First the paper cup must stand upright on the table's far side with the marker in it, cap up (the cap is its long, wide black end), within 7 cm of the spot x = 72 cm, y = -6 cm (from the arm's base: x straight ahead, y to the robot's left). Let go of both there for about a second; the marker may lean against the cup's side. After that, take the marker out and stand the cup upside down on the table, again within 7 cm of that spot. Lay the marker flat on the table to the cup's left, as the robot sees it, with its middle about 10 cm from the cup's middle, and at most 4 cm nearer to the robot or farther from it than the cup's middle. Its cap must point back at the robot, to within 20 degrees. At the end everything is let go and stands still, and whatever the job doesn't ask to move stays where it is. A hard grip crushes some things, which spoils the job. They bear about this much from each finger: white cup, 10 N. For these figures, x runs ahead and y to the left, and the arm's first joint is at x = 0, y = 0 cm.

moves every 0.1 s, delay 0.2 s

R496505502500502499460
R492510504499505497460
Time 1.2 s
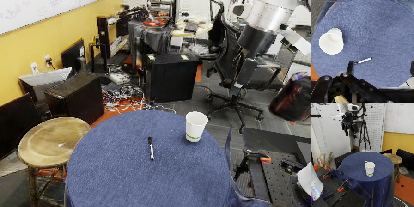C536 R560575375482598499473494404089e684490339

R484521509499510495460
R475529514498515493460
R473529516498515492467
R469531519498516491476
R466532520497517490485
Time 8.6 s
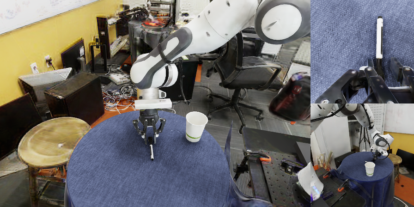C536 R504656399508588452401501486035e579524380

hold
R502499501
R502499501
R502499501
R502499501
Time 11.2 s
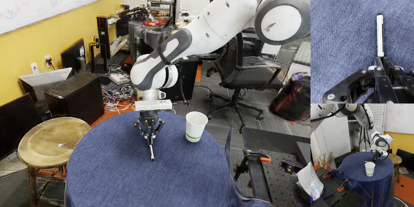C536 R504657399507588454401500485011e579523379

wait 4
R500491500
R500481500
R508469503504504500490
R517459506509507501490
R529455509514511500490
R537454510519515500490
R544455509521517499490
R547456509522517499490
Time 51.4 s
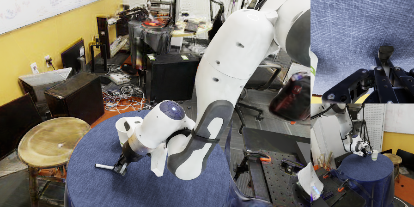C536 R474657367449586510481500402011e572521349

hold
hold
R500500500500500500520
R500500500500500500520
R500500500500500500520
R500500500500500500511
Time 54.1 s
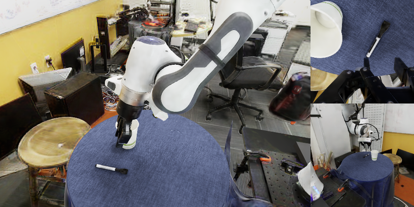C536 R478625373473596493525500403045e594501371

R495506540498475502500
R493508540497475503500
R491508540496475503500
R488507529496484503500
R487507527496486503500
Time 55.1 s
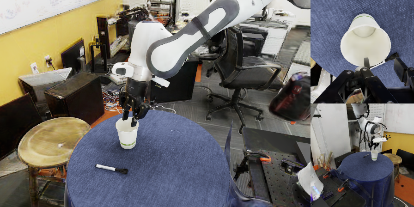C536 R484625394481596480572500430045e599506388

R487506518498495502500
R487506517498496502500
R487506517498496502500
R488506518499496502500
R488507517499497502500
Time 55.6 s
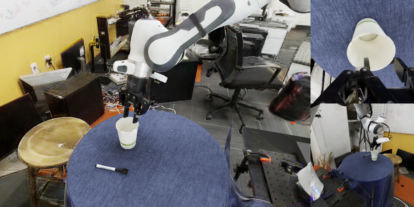C536 R485625398483596476579499439045e599509391

R489507516
R489507514
R488507513
R488506512
R488506511
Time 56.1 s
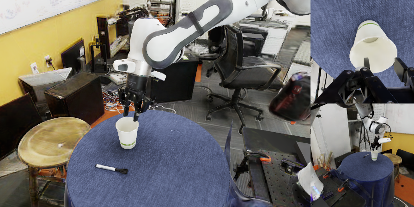C536 R485625400484595475582499443045e599510393

R489506511
R489507511
R490507510
R493506507
R495504504
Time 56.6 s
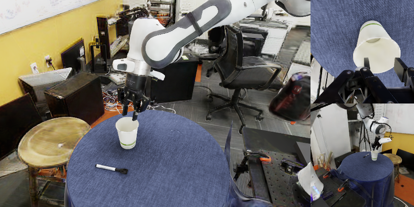C536 R483626402483595474582499443045e599512394

R498501501
R499498499
R500497498
R501497499
R502498500
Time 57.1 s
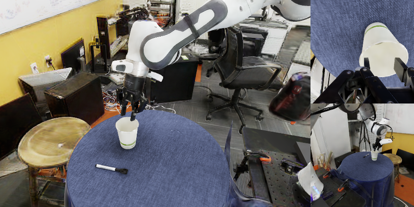C536 R482627403482595474582499442045e598514395

R503499500
R503499501
R503499501
R503499501
R503499501
R503499500
R503499500
R503500500
R503501500
R503501500
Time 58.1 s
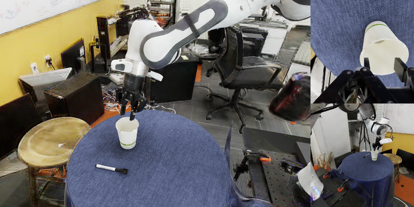C536 R481627403482595474581500442045e598514395

R502501500
hold
hold
hold
R498505495
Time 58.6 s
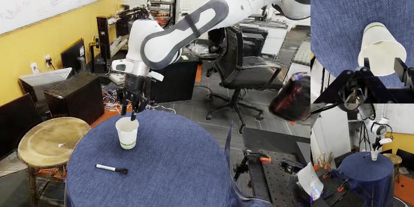C536 R482627403483595475581499442045e598513395

R497509491
R496519488
R494527487
R497528495498500503500
R500527505496500504500
R507520518492500507500
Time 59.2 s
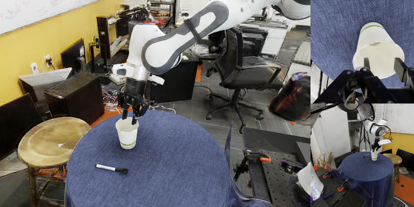C536 R483631400483595475581499442045e598514396

R512513527489499509500
R515508531485498512500
R514506530484498513500
R512509526483498514500
R510512523483498514500
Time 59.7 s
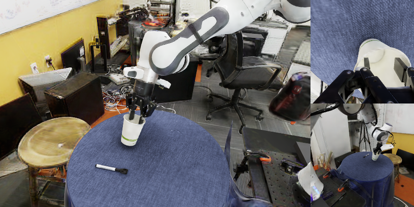C536 R491637411477592467581499441045e604518403

R507514518483498513500
R505516515484498513500
R501516512486498512500
R497516512488498511500
R495515512489498509500
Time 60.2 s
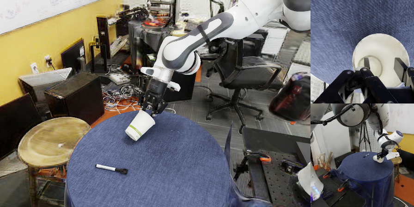C536 R499643420469584456580498440045e613524413

R494514513491498508500
R497507518495498505500
R501502523500498503500
R502492523506498498500
R504484521511497493500
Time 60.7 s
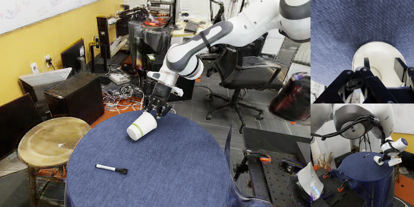C536 R503649425465580451580498440045e617531417

R503474516517497488500
R502466510521497485500
R502462504523498482500
R503461501524498481500
R504466498524499481500
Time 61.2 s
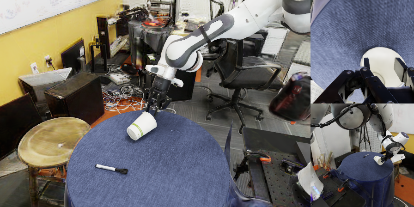C536 R504644432473589464581501441045e614524412

R504472496524500481500
R500482490523500482526
R497490485523500482526
R492497479522500482524
R489502476522500482515
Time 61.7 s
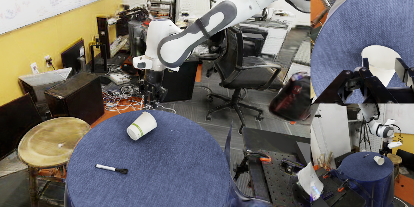C536 R503632430494600493582501442052e603510396

R485504476522500482506
R482504478523500483500
R479506480523501483500
R477509480523501483500
R475517482522502483500
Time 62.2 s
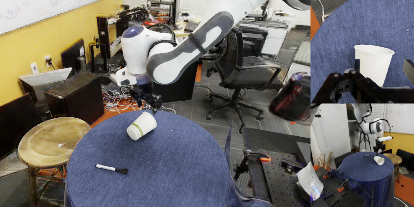C536 R500631420515596522582500443071e591509381

R475522484521503484500
R478523490515503488500
R480525494513504489500
R483524498511504490500
R485522498511504490500
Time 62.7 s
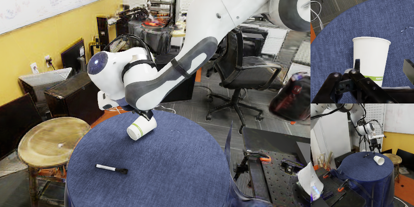C536 R495632412533582546581501441071e578519369

R486521497509503492500
R487520495508502493500
R488519494507502493500
R489519494507503493500
R490518495505502494500
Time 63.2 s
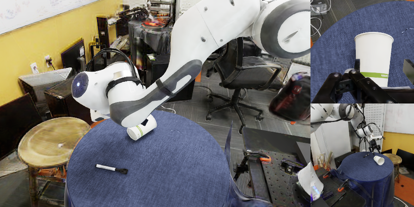C536 R493635411541574553579501439071e571529365

R491518495505502495500
R493517496504502495500
R495515497503502496500
R495514497502501496500
R497513497501501497500
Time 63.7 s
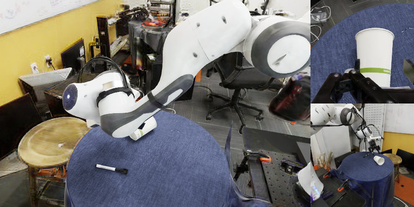C536 R491637410545569557578501437071e567536361

R498513497501500497500
R498512497501500497500
R498511498
R496508499
R496504500
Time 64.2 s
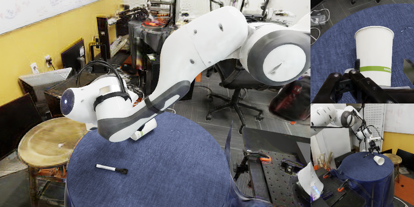C536 R491639410547567557577500436071e566540360

R496499501
R498497502
R499496501
R501498501
R502499500
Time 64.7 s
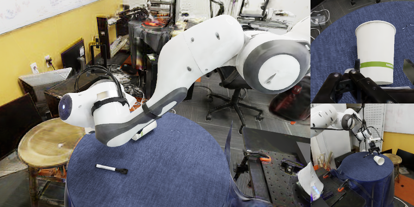C536 R490641409547567558577500436071e565544360

R502500500
R502500500
R502500500
R502500499
R502500499
R502500499
R502500499
R502500499
R502500499
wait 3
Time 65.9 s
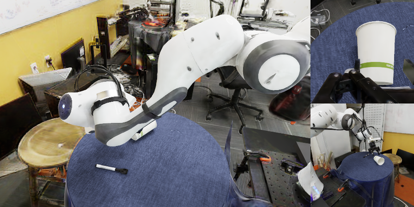C536 R490640409547566558577500437071e565544360

hold
hold
hold
hold
R500504501
R499507501499502501500
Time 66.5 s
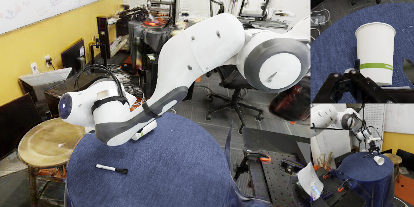C536 R490640409547566558578500437071e565543360

R499509501
R498511501
R497514501500502501500
R496515501
R495517501500503501500
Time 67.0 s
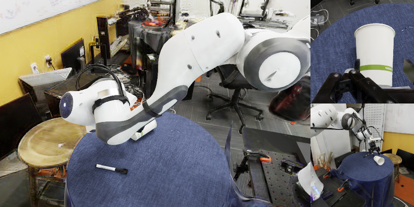C536 R491640410548567557577499436071e565543360

R494518502500503501500
R493518502500503502500
R494517503500503502500
R495516504500503502500
R495514505501502502500
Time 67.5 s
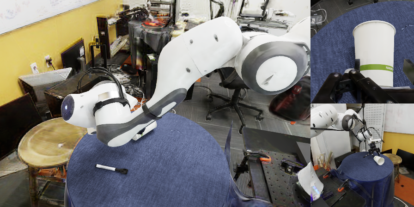C536 R492643410549566556576498435071e565545361

R496512506501502502500
R496510507501502503500
R495510505500502503500
R497509506
R499508506
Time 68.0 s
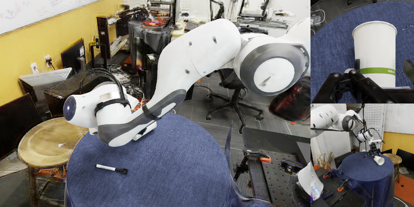C536 R493645412550566556576498434071e565546361

R499508504
R500507504
R501505505
R500504504
R500505503
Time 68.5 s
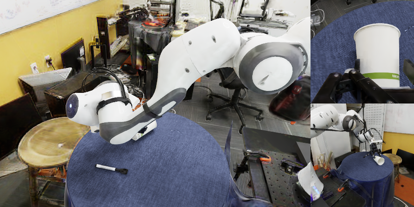C536 R494646414550567555575498434071e565546363

R499507501
R499508500
R498510500
R498511500
R498512501
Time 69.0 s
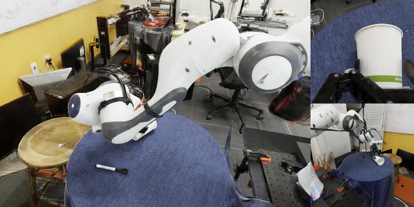C536 R494647415550567555575498434071e565546363

R497513501
R497514501
R497516501
R497518501
R497520502
R497522502
R497524502
R498527502
R500500500500500500500
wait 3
R499495499
R499490499
R499484499
R500480499
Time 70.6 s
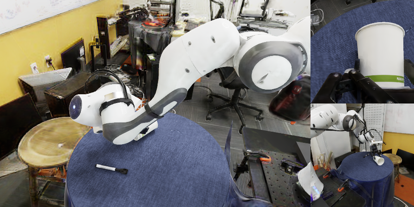C536 R495647415551567555575498434071e565545363

R501481499
R502482499
R502488499
R503493498
R503497498
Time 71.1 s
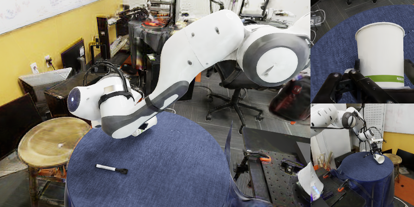C536 R494641416549568555575499434071e566541363

R503499499
R502499499
R502498499
R501498499
R501498499
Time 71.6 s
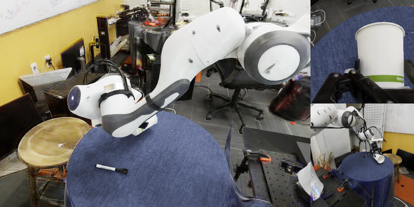C536 R495641416550567555575498434071e566540363

hold
R499499499
hold
hold
hold
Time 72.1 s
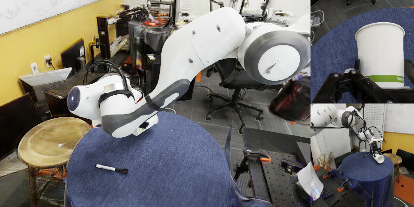C536 R495640415550567555575497434071e566540363

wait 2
R497499499498500502500
R496498498496500504500
R493496494491500509500
R490496492486499513500
R490495490481498517500
R492494488478498519500
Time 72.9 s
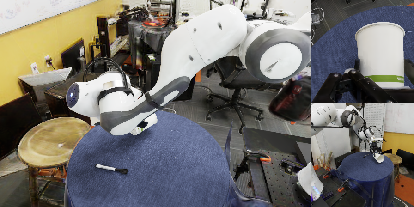C536 R493639414547572551575498434071e568537365

R494493485477498520500
R495492483478498520500
R496492480478498520500
R495492479478498520500
R495494479478498521500
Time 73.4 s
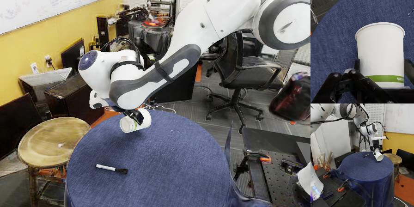C536 R487636411528591529576498435071e576524373

R495494480479499521500
R495497481479499520500
R495499481479499520500
R494501481479499520500
R493502482479499520500
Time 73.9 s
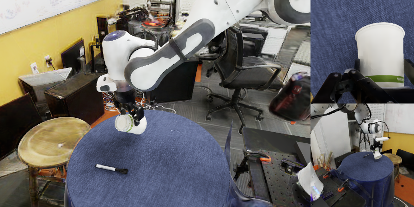C536 R484635406507600506576498435071e585516381

R492503482479499520500
R490502483479499521500
R488504483479499521500
R486505484478500521500
R484505485478500522500
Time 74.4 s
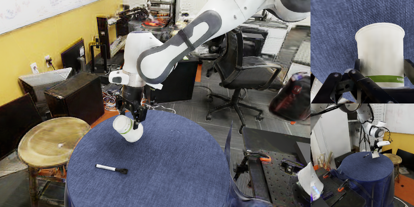C536 R482636400484596476577497436071e594517393

R481504486478501522500
R480503488478501522500
R480501489479502521500
R481499493484502517500
R483498496488503515500
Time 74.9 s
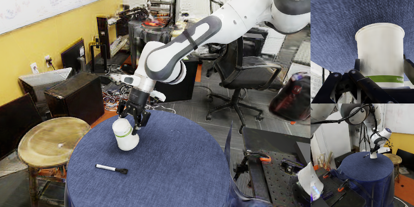C536 R480640396467582454578496438071e601525405

R483498499491503513500
R483495500493502511500
R485496502495502509500
R485496505496503508500
R486495506497503507500
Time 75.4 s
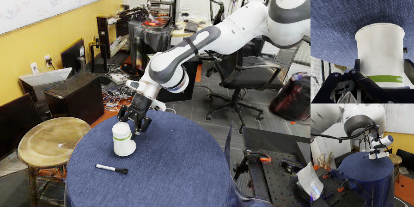C536 R479643392458570442579496438071e605536414

R486494507498503507500
R487493507498503506500
R487491507499503506500
R488491508499503505500
R488490508499503505500
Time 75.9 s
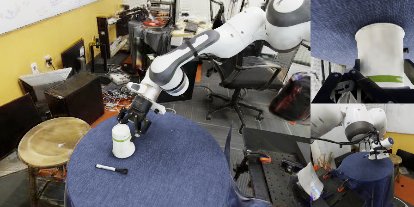C536 R479644392457568441579496438071e606539415

R488490508500503505500
R490492506500502504500
R494496504500501503500
R497499502
hold
